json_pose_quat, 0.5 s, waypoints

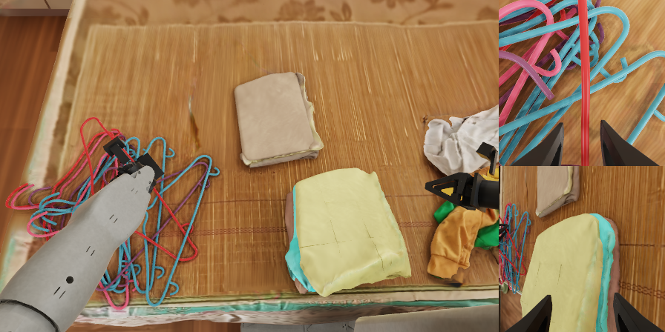R 388 -198 187, 42 64 -64, 2 -71 -70, 50. L 527 491 52, 48 19 -86, 57 -81 14, 30. Base. Head 0 65. Camera 136 257 914, 41 -6 -91, -7 -100 3
{"right": {"position": [0.388, -0.198, 0.187], "rotation": [0.373, -0.902, 0.075, -0.202], "gripper": 0.050}, "left": {"position": [0.527, 0.491, 0.052], "rotation": [0.012, -0.914, -0.306, -0.268], "gripper": 0.030}, "base": [0.000, 0.000, 0.000], "head": [0.000, 1.138]}

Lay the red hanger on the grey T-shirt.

{"right": {"position": [0.389, -0.199, 0.187]}, "left": {"position": [0.530, 0.489, 0.050], "rotation": [0.009, -0.914, -0.305, -0.268], "gripper": 0.029}, "head": [0.000, 1.139]}
